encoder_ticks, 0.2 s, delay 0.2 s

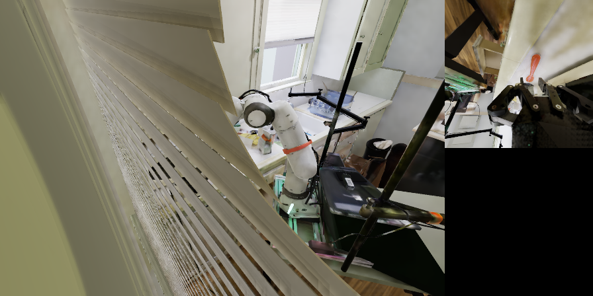R joints 4 30 5 -113 -41 114 144, 519 -51 60, -25 -60 -76, 94 -34 -4, 44. Camera 178 866 938, 20 -81 -56, -97 -24 0
2090,2390,2105,764,1584,3342,3691,44

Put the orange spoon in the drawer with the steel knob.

2117,2407,2082,784,1571,3337,3716,45
